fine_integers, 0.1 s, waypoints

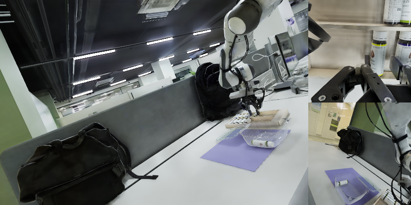R 585 -374 29, 0 -1 -100, 100 8 0, 34. Camera 60 579 377, 86 -51 -5, -49 -79 -38
58547,-37400,2936,21289,23045,-142,3359

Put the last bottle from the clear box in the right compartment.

57607,-35519,10928,21389,23145,294,3288
